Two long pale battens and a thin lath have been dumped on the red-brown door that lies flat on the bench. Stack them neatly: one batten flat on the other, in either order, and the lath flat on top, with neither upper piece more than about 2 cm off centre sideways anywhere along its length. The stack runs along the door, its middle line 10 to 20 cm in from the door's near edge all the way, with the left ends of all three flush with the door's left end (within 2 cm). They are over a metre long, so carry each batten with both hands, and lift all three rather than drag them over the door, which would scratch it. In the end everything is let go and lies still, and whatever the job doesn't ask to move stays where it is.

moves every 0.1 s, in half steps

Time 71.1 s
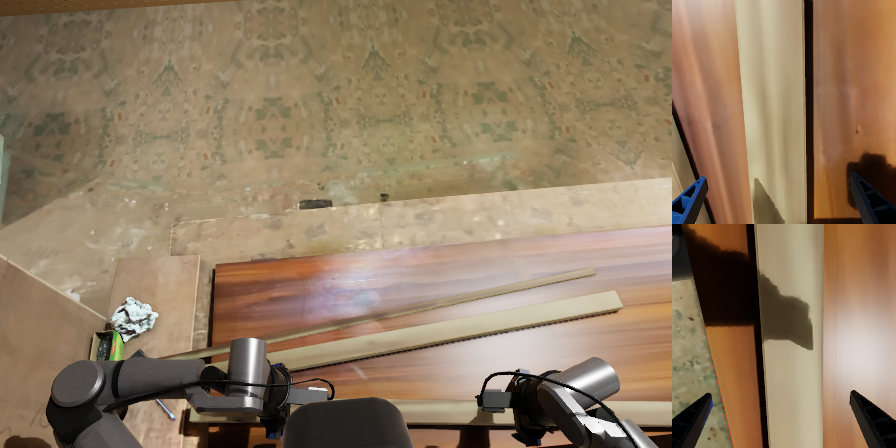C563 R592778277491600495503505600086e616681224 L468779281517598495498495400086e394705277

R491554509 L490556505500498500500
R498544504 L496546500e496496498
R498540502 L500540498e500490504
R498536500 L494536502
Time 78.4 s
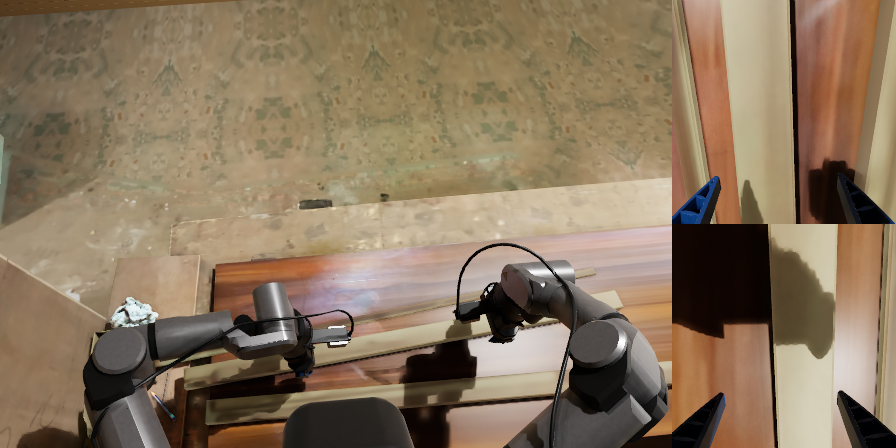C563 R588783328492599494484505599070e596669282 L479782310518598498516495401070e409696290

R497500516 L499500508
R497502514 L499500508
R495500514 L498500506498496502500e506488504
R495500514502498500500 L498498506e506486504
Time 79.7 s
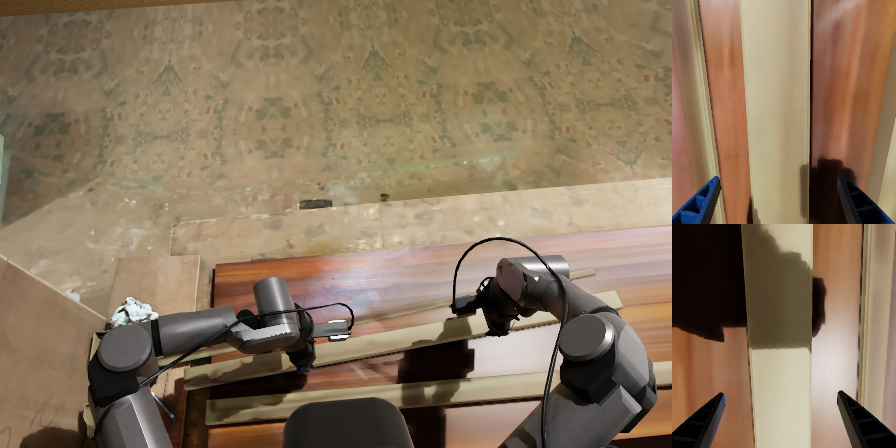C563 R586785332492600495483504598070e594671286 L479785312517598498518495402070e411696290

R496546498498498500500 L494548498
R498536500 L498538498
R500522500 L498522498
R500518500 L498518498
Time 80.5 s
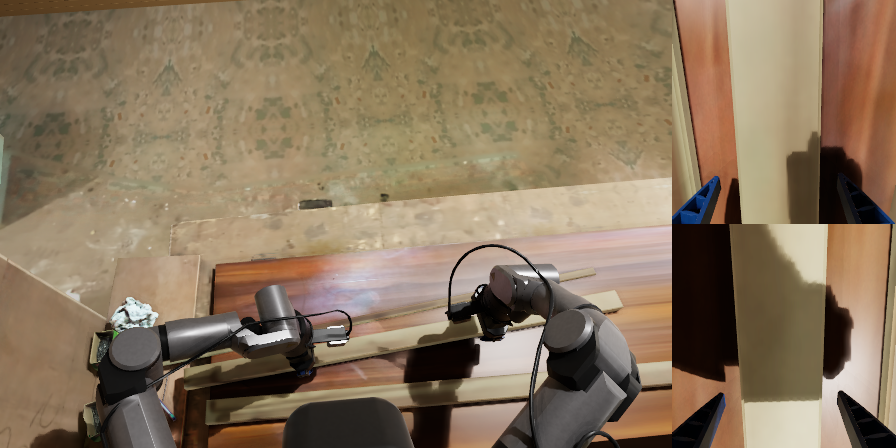C563 R586795331492599494482505598070e592677289 L478794312517598498518494402070e412702290

R498512502 L500514500
R500512502 L500512498
R500510500 L500512498
R500506500 L500510500
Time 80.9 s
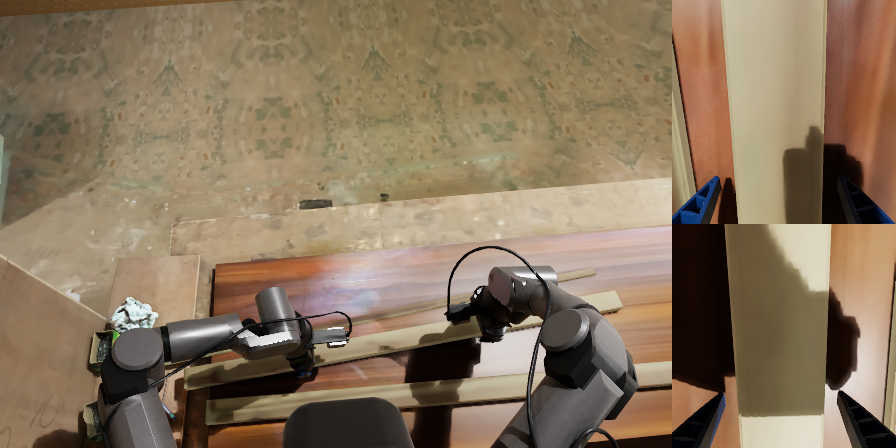C563 R586797331492599494482505598070e592679289 L478797312517598498518494402070e412703290

R500504502500500500460 L500506500500500500460
R500502502500500500460 L502502500502500500460
R498500502500500500460 L502500500502500500460
R498500500500500500460 L500500500500500498460
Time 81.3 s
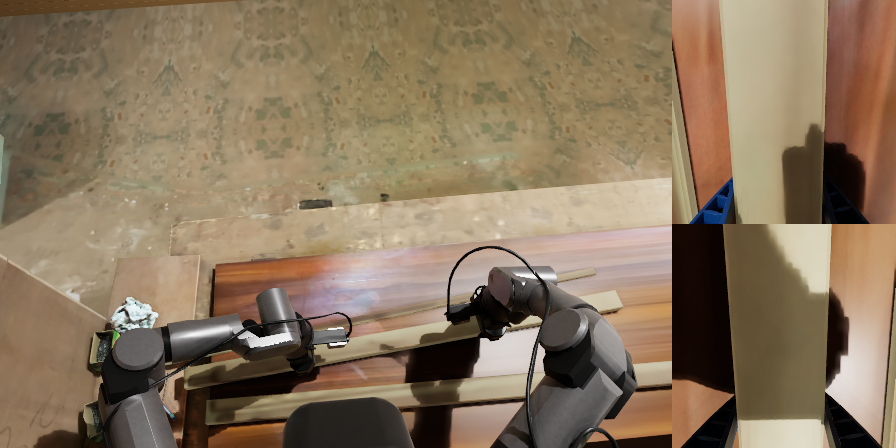C563 R586797331492599494482505598048e592679290 L478797312517599498518495402048e413703290

R498500500500500500460 L500500500500502498460e496510496
R498500500500500500460 L500500500500500500460
hold
hold
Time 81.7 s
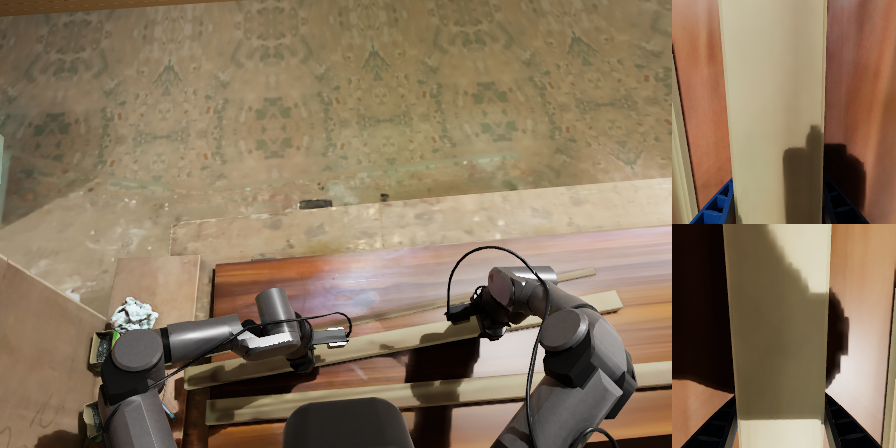C563 R586797331492599494482505598048e592679289 L478797312517598498518495402048e412704290

hold
hold
R500480500 L502480500
R500460498 L502462498
R511446483500502500490 L513448489502502498490
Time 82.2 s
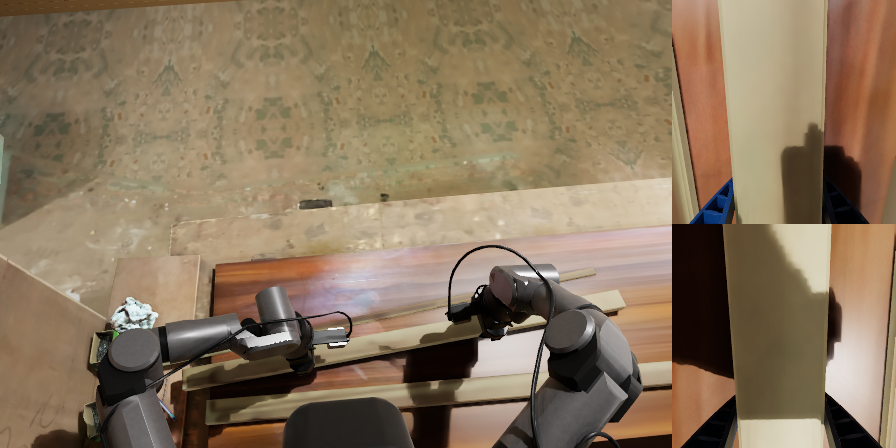C563 R586793330492599493482505598048e594676287 L478793310517599497518494402048e412702290

R520444465500504500490 L520446477502504498490
R530460446500506502490 L528460466500506498490
R532474442502506502490 L531472462502506498490
R532482438500506500490 L533480458502506498490
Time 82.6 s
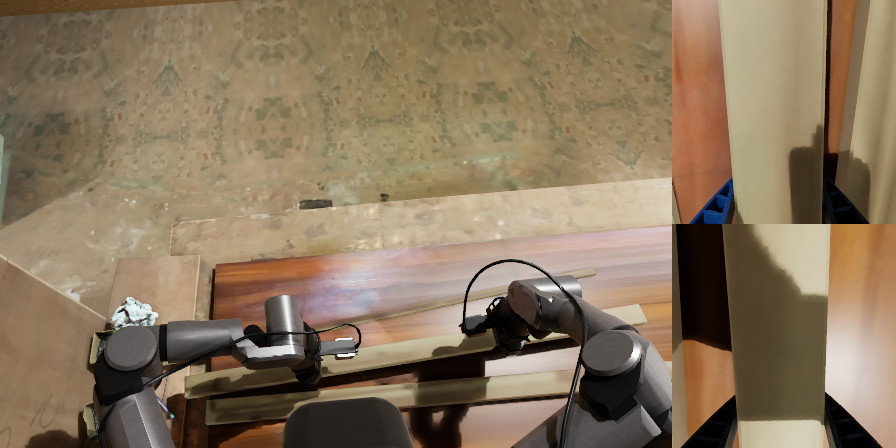C563 R592786319492599493485506599048e601669277 L483786302517598497515494401048e412699291

R532480440 L531482458502506500490
R532480438500506500490 L531482460502506500490
R532482436500506500490 L531482460502506500490
R530484436500506502490 L531484460502506500490
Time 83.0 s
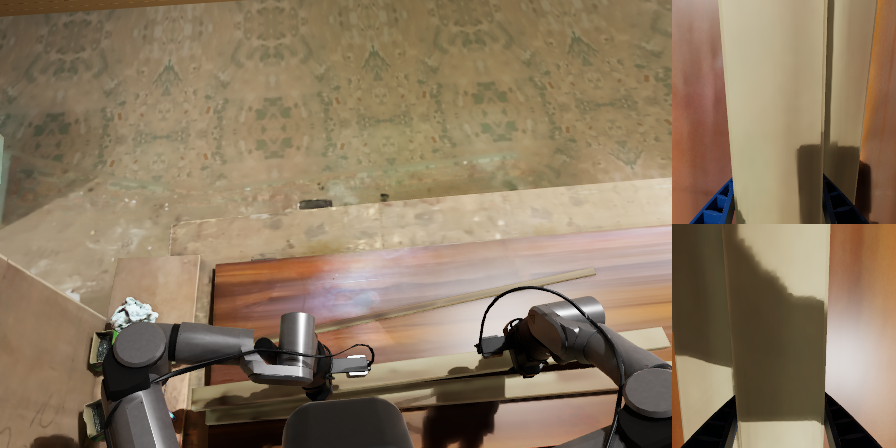C563 R599783306492599493488506599048e609668263 L490783293517598496512494401048e416698292

R528484440500506502490 L529484462502506498490
R523488449500506502490 L524486469502506498490
R514492471 L515490485
R509504481 L511504491
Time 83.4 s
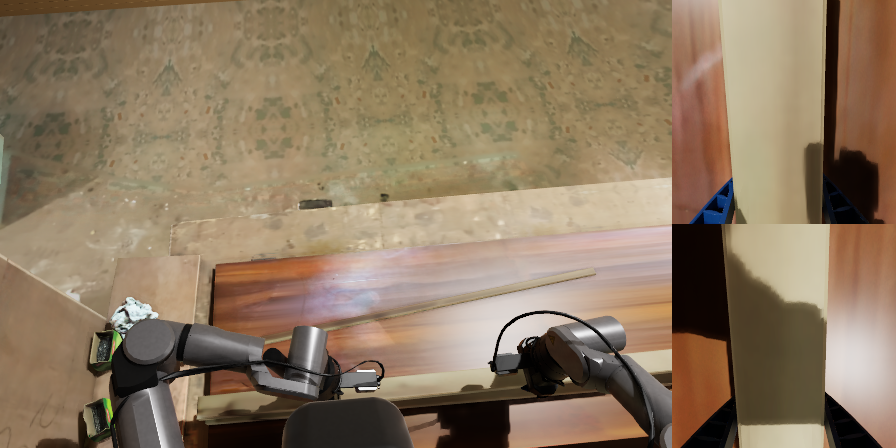C563 R603781297492599493491506599048e615673248 L494782287518598496509494401048e420698294

R509514483502502500490 L511514491502502500490e516496505
R510518477 L511518487e518496505
R507516480 L509514491
R505508490 L506506496
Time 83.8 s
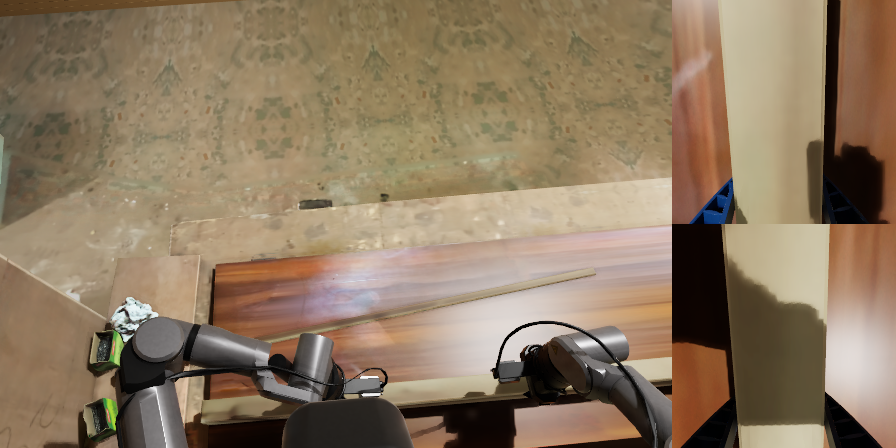C563 R605784294492599494492505600048e616675246 L495785285518598496509494401048e422698294

R502510494 L502506500
R500512496 L502510502
R502512496 L504512502
R502512498 L504510502
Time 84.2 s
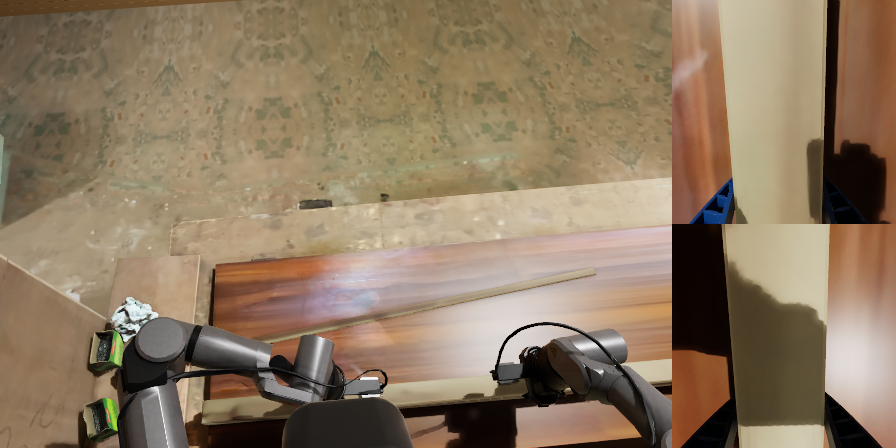C563 R605786294491599494492505600048e616674247 L495787284517598496509495401048e423699294

R502512498 L502510502
R502512498 L504510502
R502508496 L504506502
R502504496 L504502502
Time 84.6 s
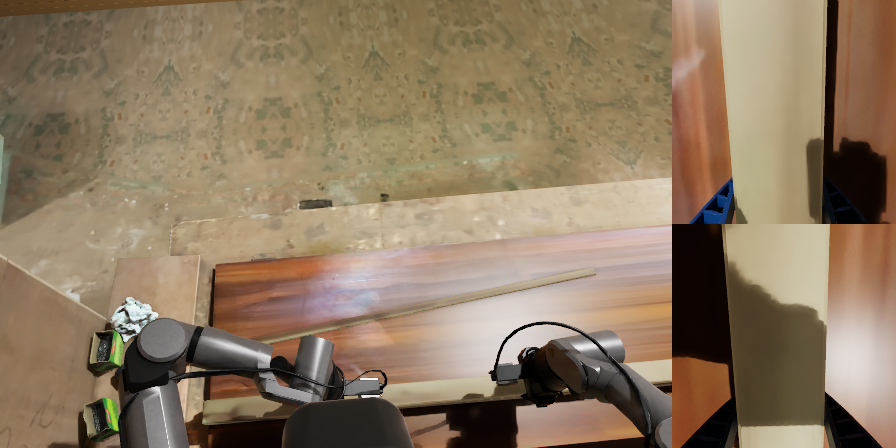C563 R604788294491599494492505600048e615673249 L495788284517598496509495401048e423700294

L504500502
L504500502
L504500502
L504500502
L504500502
L504500502
hold
R502498500500502500524 L502500502500502500524
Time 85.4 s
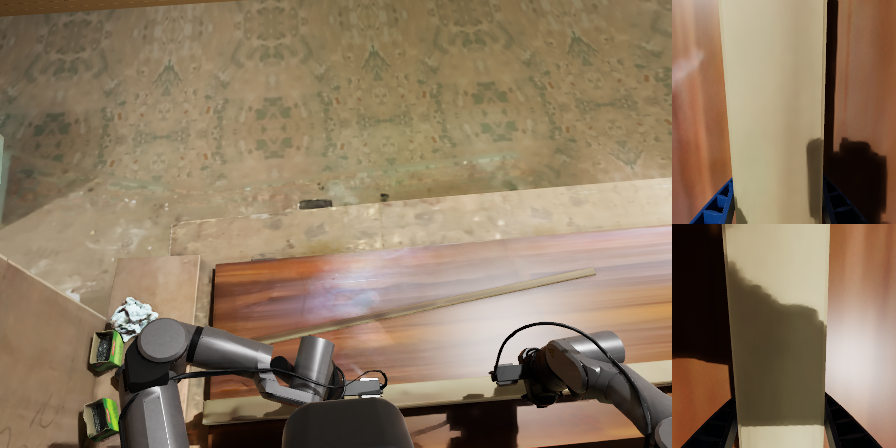C563 R605788293491599494492505600049e615673249 L495788284518598496508494400049e423700294

R502498500500502500524 L502500502500502500524
R498472504500502500520 L500474504500500500520
R497448508 L496450504
R477452539504498500479 L474452522502498500478
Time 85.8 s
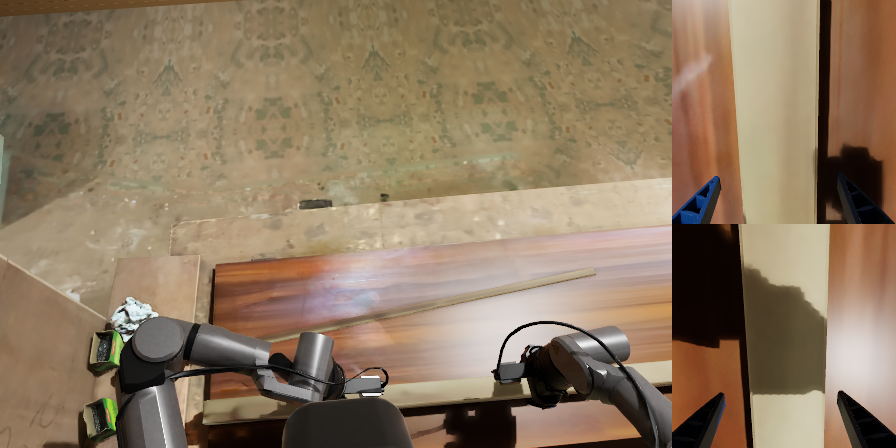C563 R604782294492599492492507599066e616674246 L495783285518598496508494400066e421697294

R464466560504496500479 L456464535502498500478
R466474558502496500487 L453474537500496502488
R470486554500498500500 L451486537
R466496560500498498500 L445496541500496500500
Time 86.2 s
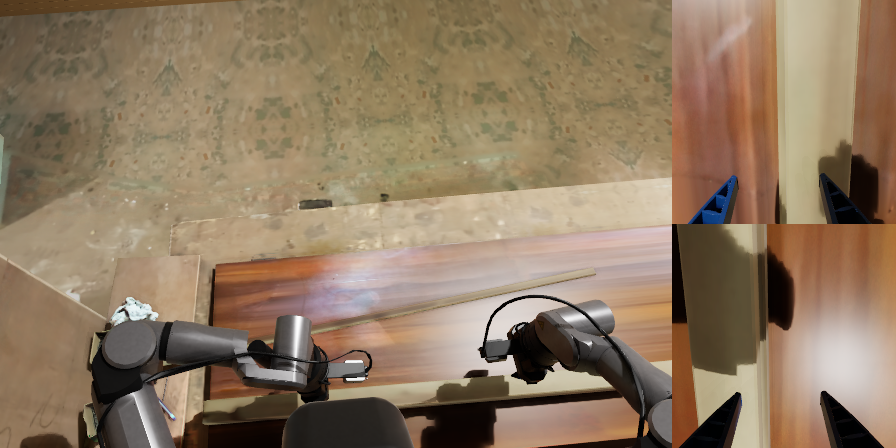C563 R596778306491599494490506599049e612669257 L486778293518598496509495401049e413693291

R466502560500496498500 L441500542500494500500
R479502539 L460500529
R479502541500496498500 L462500530500494500500
R471502552 L454500535
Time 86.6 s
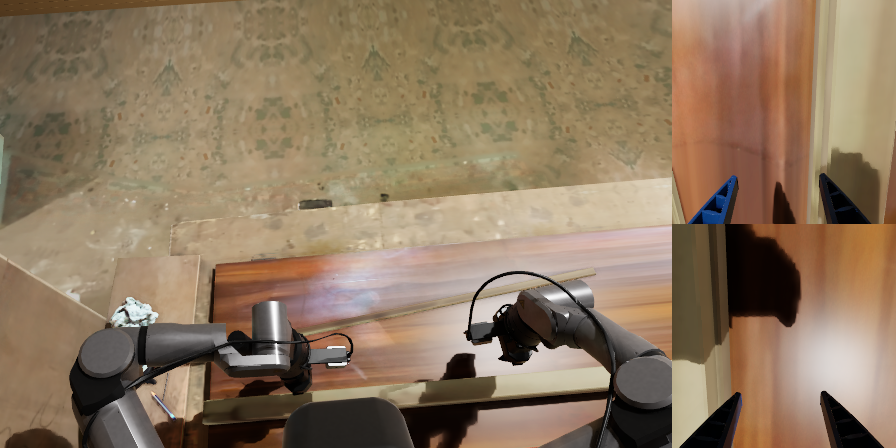C563 R590778315491599493488506599049e605665270 L477778300518598497512495401049e406691288

R462500564502496498500 L441500542500494502500
R477502543 L460500527
R475502542500498500500 L460500527
R468502554500498500500 L452500535498496500500
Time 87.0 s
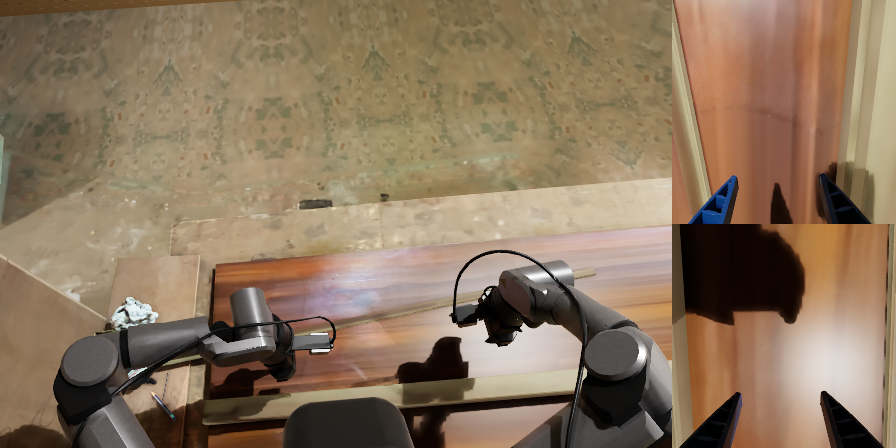C563 R584778325492599493486505599049e598665279 L468778306518598498514495401049e400690285

R462500564500496500500 L441500544500492500500
R475502540 L462500528
R475510540500498498500 L462506528
R471516550500496498500 L454512533498498500500
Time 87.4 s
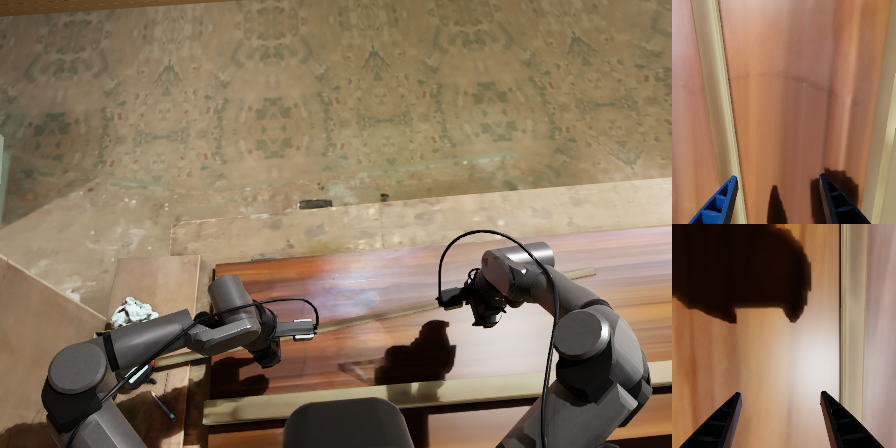C563 R577779335492599493483506598049e591668288 L459779314518598498516495401049e397690282

R464516556 L445514539498494500500
R477512539 L462510526
R484520527500498500500 L475516518500496500500
R488526523 L479522513
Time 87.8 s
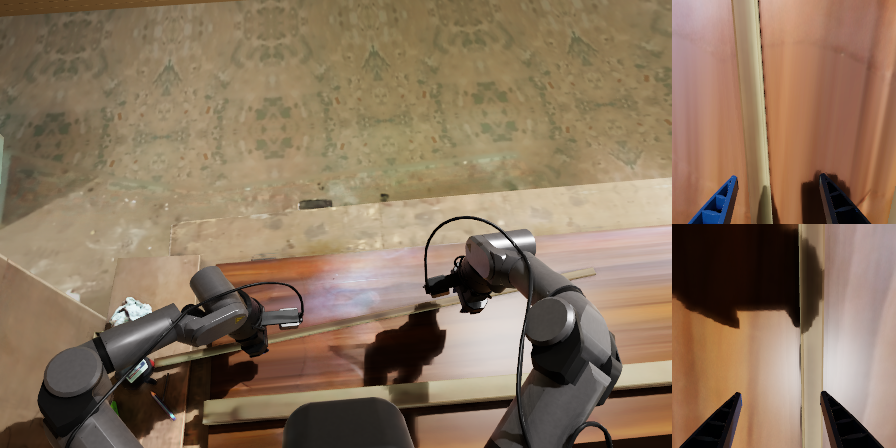C563 R572782343492599493481505598049e584674294 L452782319518598499518495402049e395691280

R489526517 L479522511
R493520514 L486518507498498502500
R495516512 L490516505
R495514510 L490514503e498516496
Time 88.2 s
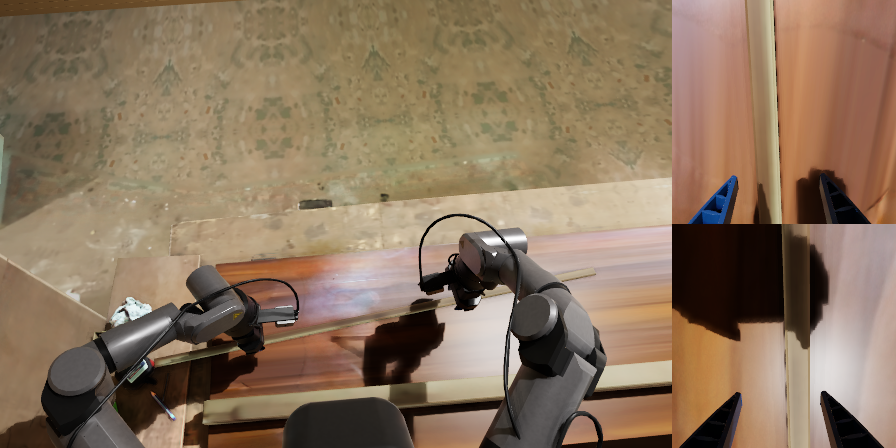C563 R570786346492599493481505598049e581678297 L449785321518598499519495402049e395693280

R495512508 L492510503
R498510506500498500500 L494508504
R498508506 L494508504500498500500
R497508508 L492508501
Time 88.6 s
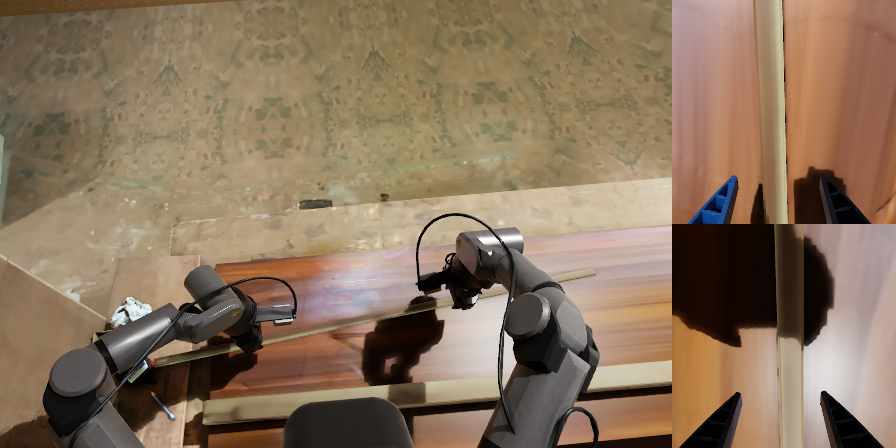C563 R569788347492599493480505598049e580680298 L448787322518598499520495402049e395695280

R497508508 L492508501
R500506504 L494506502
L496504500
hold
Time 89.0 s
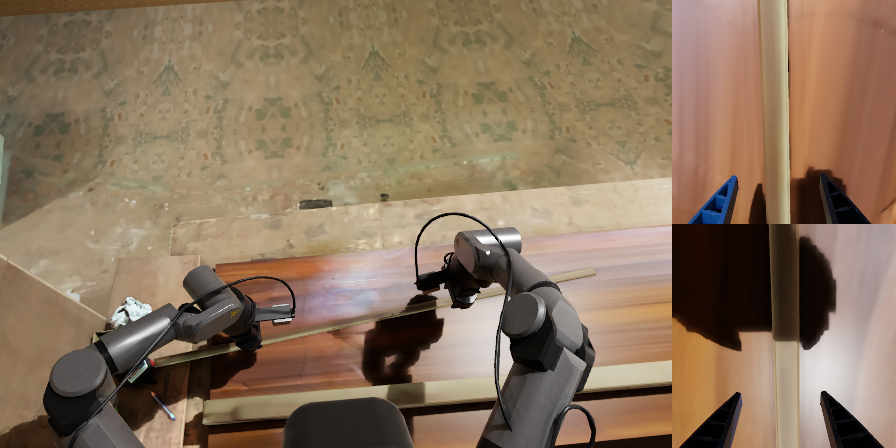C563 R569789348492599493480506598049e579682298 L448788322518598499521495402049e395696280

hold
R498518502 L496518500
R498532502 L494532500
R496536500 L492536497
R498528500 L494528500
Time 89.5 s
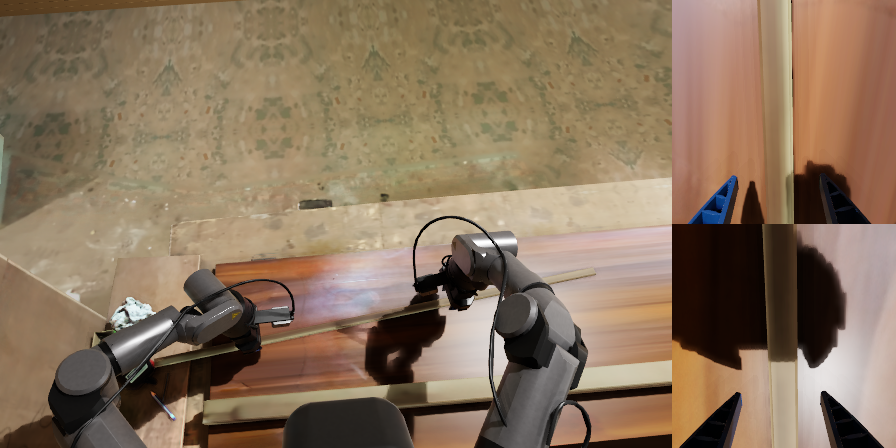C563 R569794348492599493480506598049e578685299 L446793323518598499521495402049e396698280

R498516500 L496514500
R500512500 L498512498
R500512502 L500514498
R500514500 L500516498
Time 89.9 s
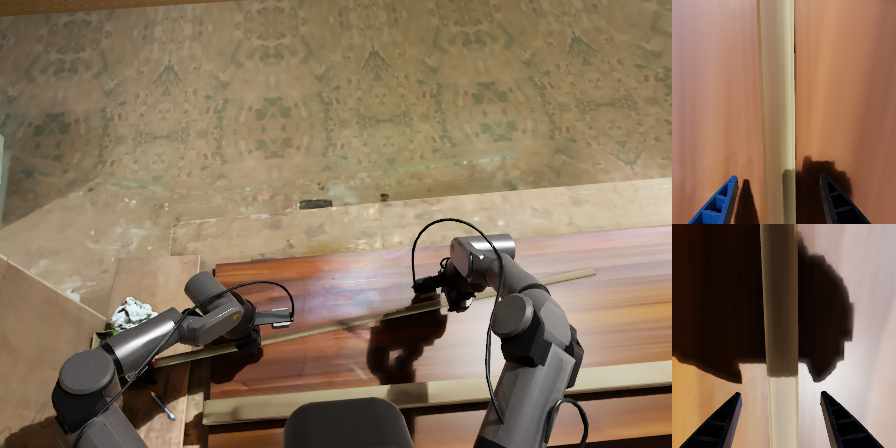C563 R568797348492599493480506598049e577687300 L446796322518598499521495402049e396700280

R500514500 L500512498
R500512500 L498512498
R500512502 L500512498
R500512502 L500512498
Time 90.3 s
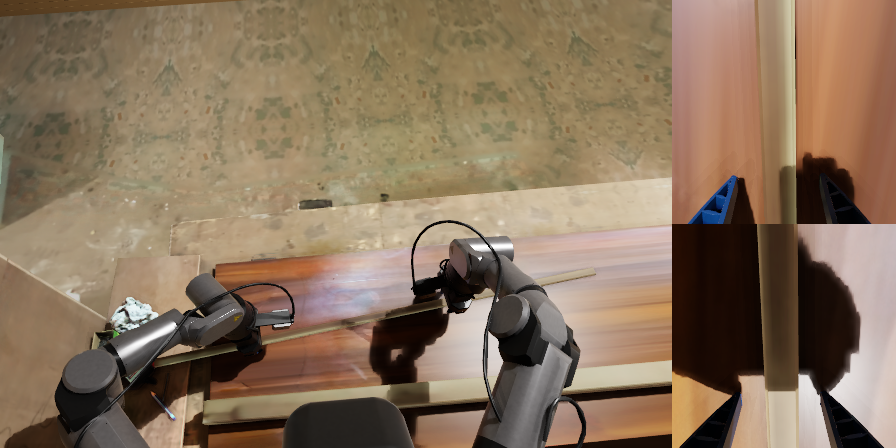C563 R568799348492599493480506598049e577689300 L446798322518598499521495402049e396701280

R500508500e508512497 L500508500
R500502500500500500460e508508497 L498504500498502500460
R500500500500502502460 L500502500498502500460
R502500500500500500465 L500500498500500500465
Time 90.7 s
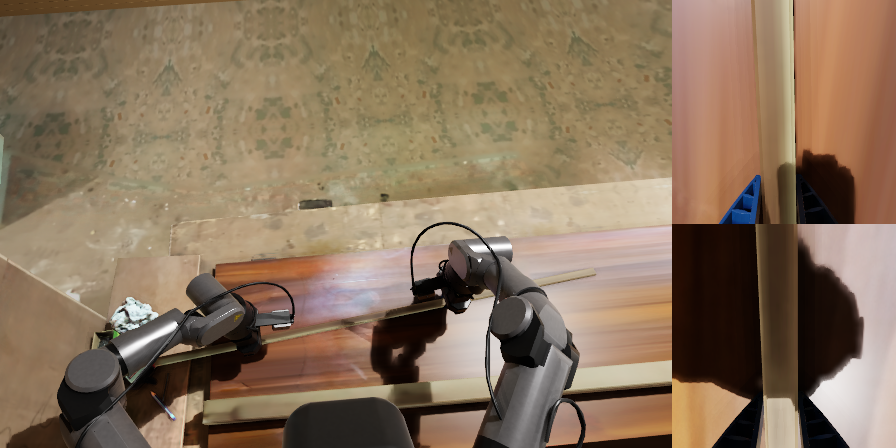C563 R568800348492599493480506598020e577691299 L446799322518598498520495402020e397702280

R502500500500500500481 L502498498500500500481
R502500500500500500481 L500498498500500500481
R502500500500500500481 L500500500500500500481
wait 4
R502482500 L500482500
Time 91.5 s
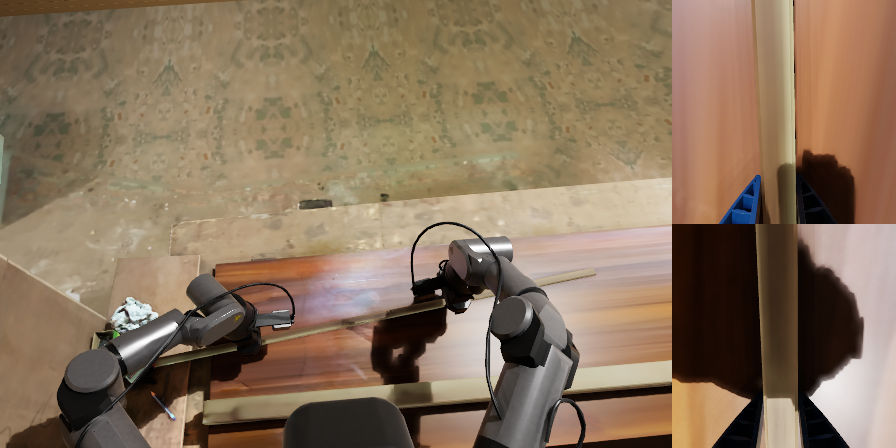C563 R568799348492599492480506598020e578690299 L446799322518598498520494402020e397701280

R502464498 L500462498
R513448487 L510450493
R524444473502502500490 L521448483500502500490
R535458458502504500490 L530460472
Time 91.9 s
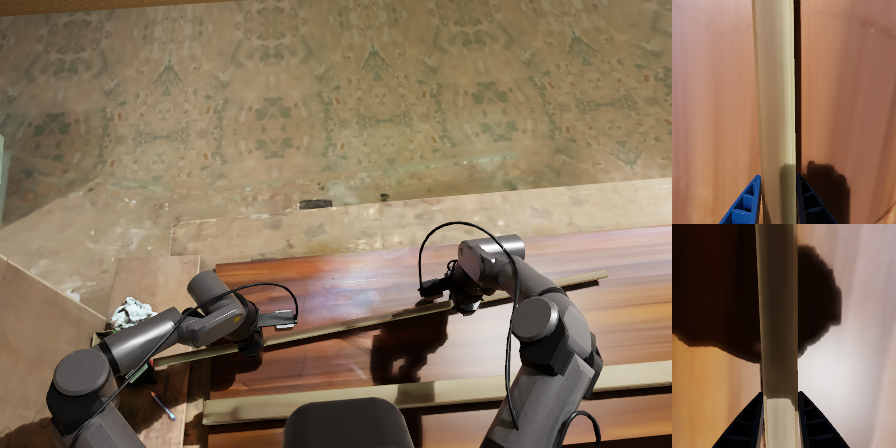C563 R572791343492599493481506598020e584681295 L450790319518598498519494402020e395697280

R537470452 L534474466502504500490
R537480450500504500490 L534484464
R537480450 L532484466500504500490
R537480448500504500490 L534482464500504500490
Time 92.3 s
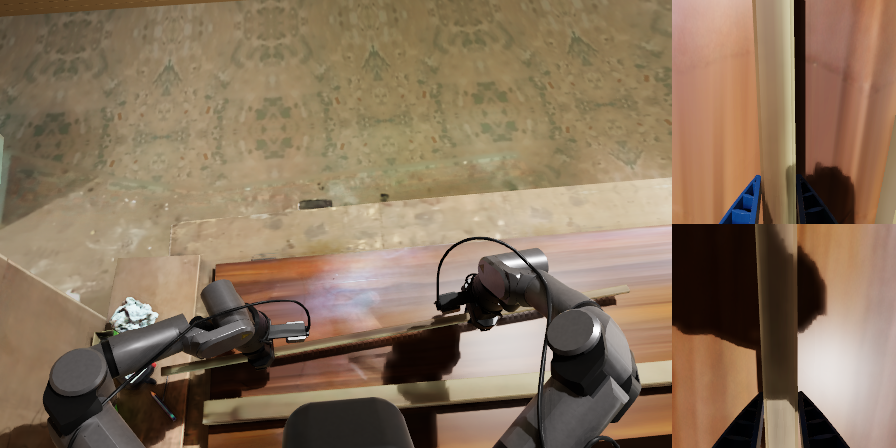C563 R580787333492599493483505598020e593674287 L457786311518598497517494402020e395695280

R539480450 L534484466
R539482448500504500490 L536484464500504502490e508508507
R542480447 L536484464500506502490e509508509
R539482448500504500490 L536486464
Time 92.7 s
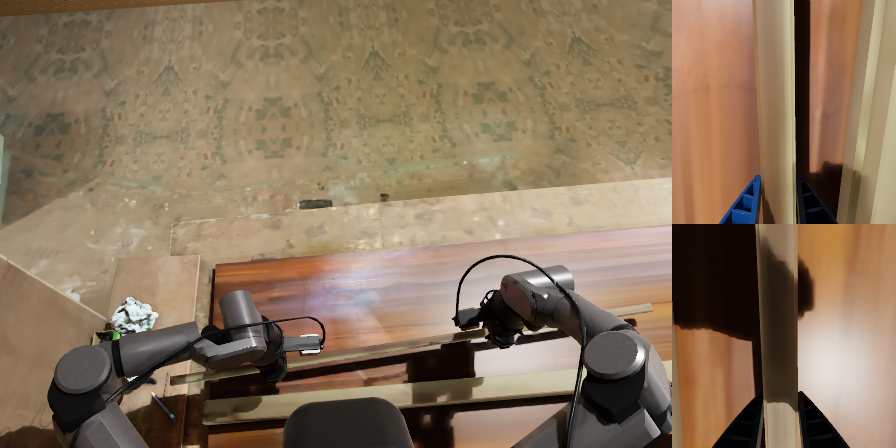C563 R588783322492599493486506599020e601670277 L465783304518598497515494401020e397695282

R537482448 L534486464502504500490
R540480446500504500490 L537484462
R540482446500506500490 L534484466500504500490
R540482446 L534484466500506500490
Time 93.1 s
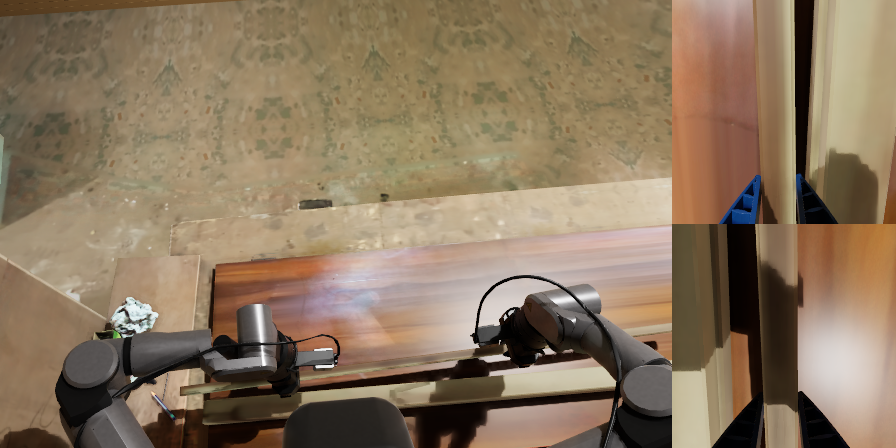C563 R596780311492599493488506599020e609669264 L473779296519598496512494401020e401695284

R540482446502504500490 L538484464
R539482450 L536484464502504502490
R537484452500504500490 L534486466
R533486456 L530488470502504502490e531482518
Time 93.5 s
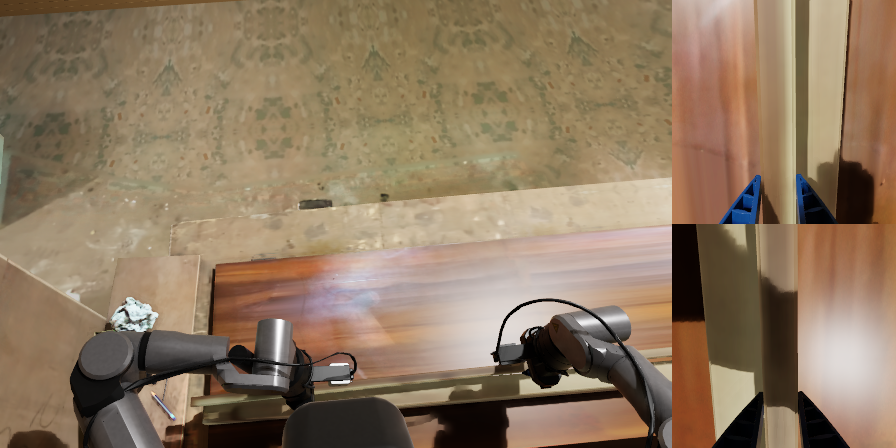C563 R605777300492599493491506599020e615672250 L481776289518598496510494401020e406694288

R529488462502504500490 L526490476e529480516
R515492479 L513494487
R511506489 L509510491500502500490
R509514491 L509520491
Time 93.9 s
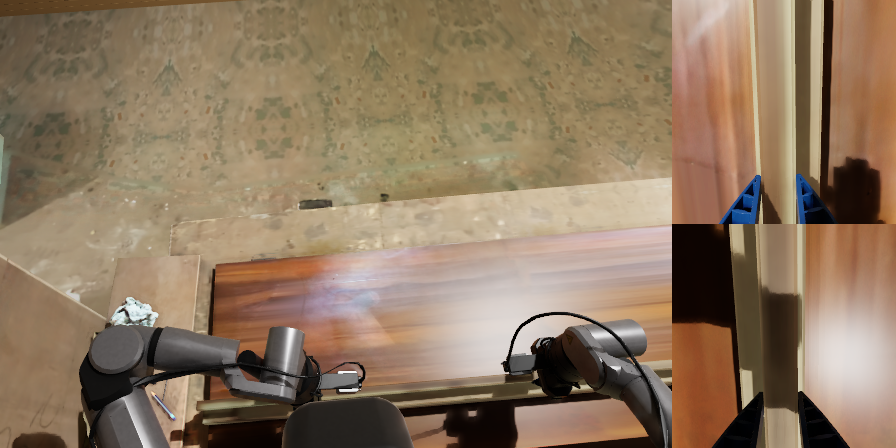C563 R608776296492599495492505600020e616674242 L484776286518598497508495400020e410693290

R511518485 L509522487
R509516489 L507518490e514498507
R505516492 L502516494e510496505
R502514498 L500514500
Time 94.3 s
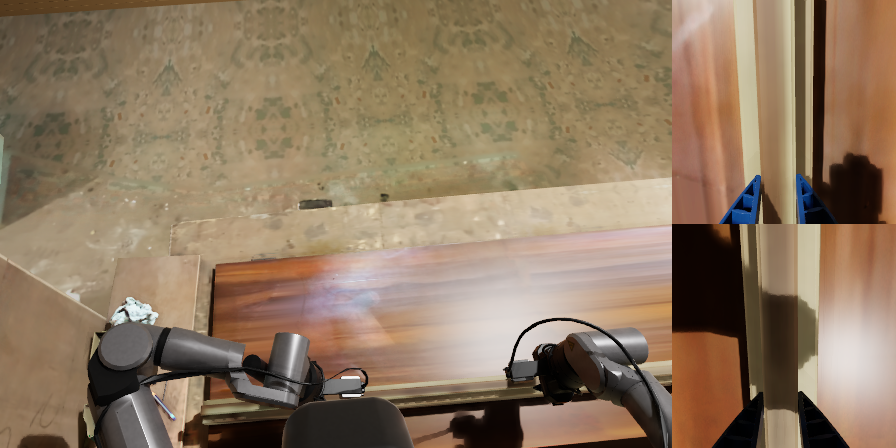C563 R610780294491599495492505600020e616675241 L485780284518598496508495400020e412694291

R500512500 L500512502
R500512500 L500512500
R500512500 L498514500
R500512498 L500514500
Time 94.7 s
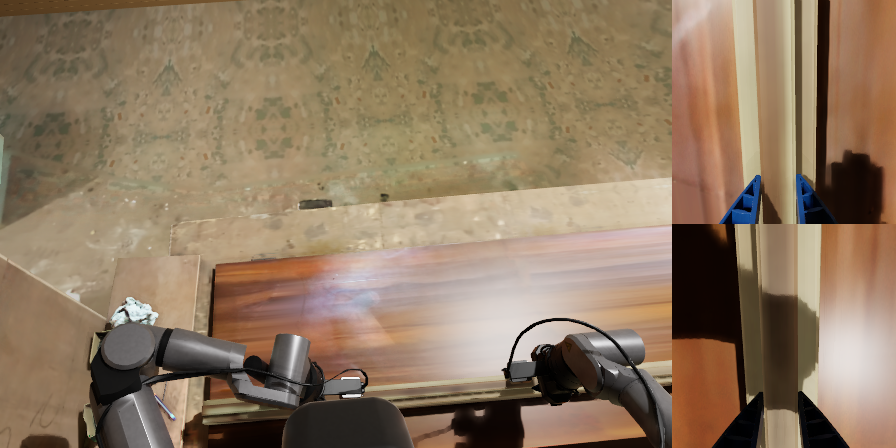C563 R610782294491599495492505600020e616674243 L485782284518598496508495400020e412695291

R500508498 L500508500
R500502500
hold
hold
R500500500500500500524 L500502502500500500524
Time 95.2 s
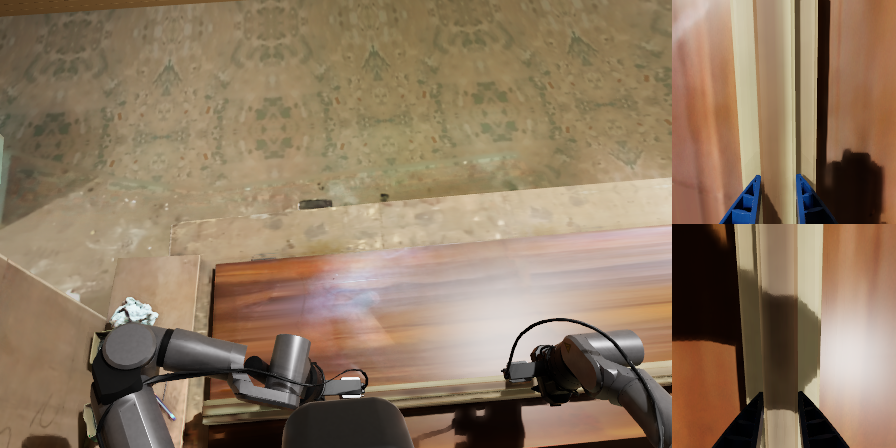C563 R610783294491599495492505600022e616674243 L485782284518598496508495400022e412695291

R500500500498500500524 L500500502500500500524
R500476500498500500530 L500478500500500500530
R500454502500500500514 L500454500500500500513
R494434524504502500506 L499432518502500500506
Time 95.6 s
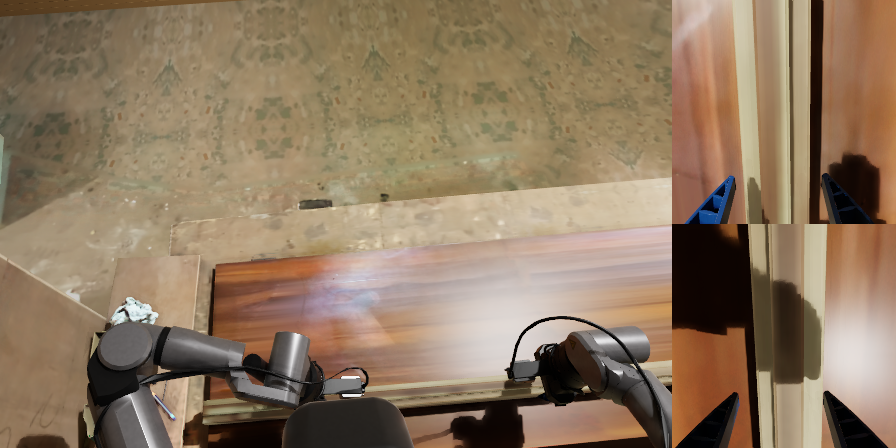C563 R610777293492599493493507599053e616674242 L485777284518598495508494401052e412692291

R494424538 L498422534
R492424566 L496426562
R492432586 L495432582
R494460560 L496460556
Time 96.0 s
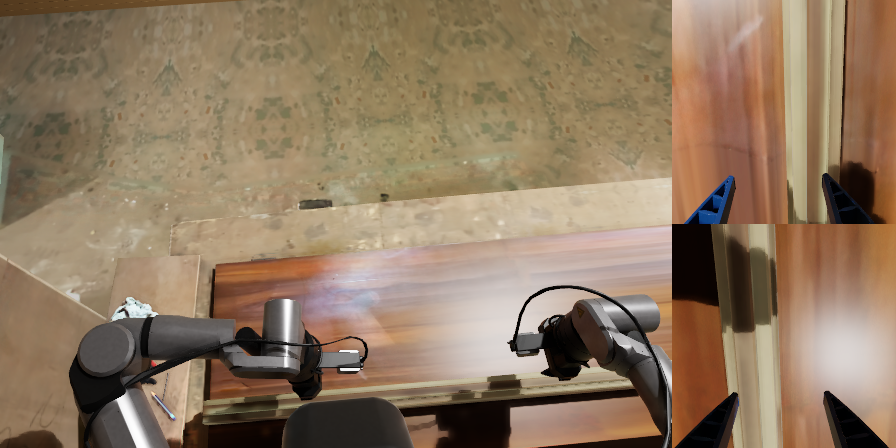C563 R609764305492599494493506600053e615672246 L484763295518598496508495400053e411684290

R499486522 L501486520
hold
hold
hold
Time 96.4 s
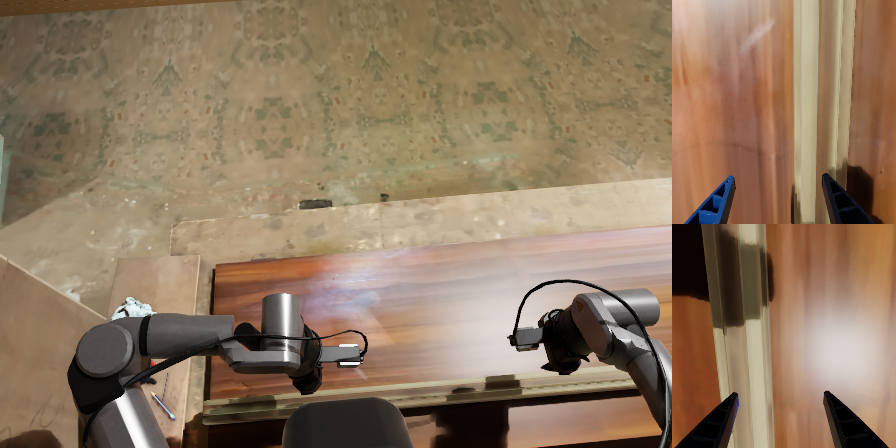C563 R609763306492600494493505600053e615671248 L484763297518598497508495400053e410683290

hold
hold
hold
hold
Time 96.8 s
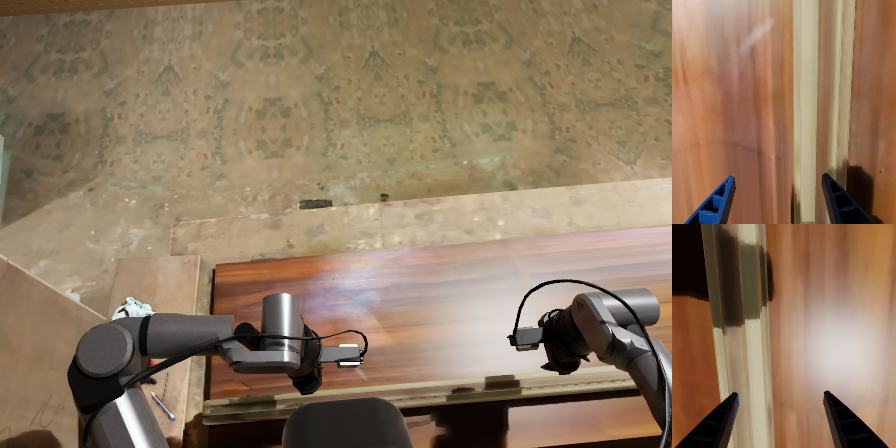C563 R609763306492600494493505600053e615671248 L484763296518598496508495400053e410683290

hold
hold
hold
hold
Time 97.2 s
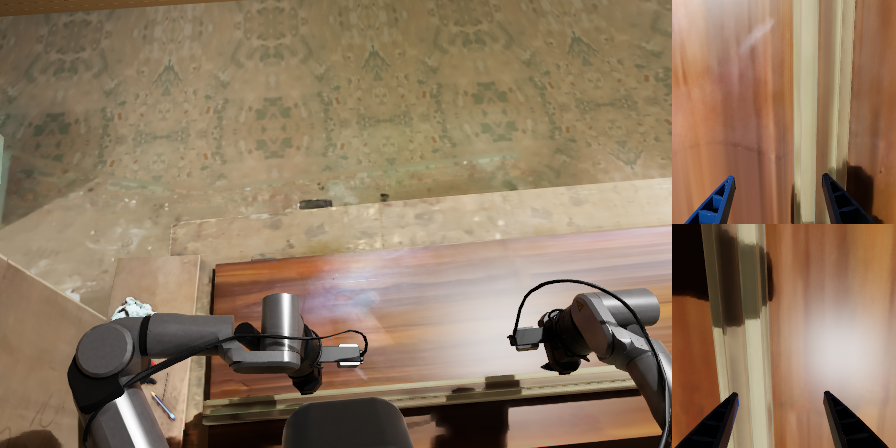C563 R609763306492600494493505600053e615671248 L484763296518598496508495400053e410683290

done
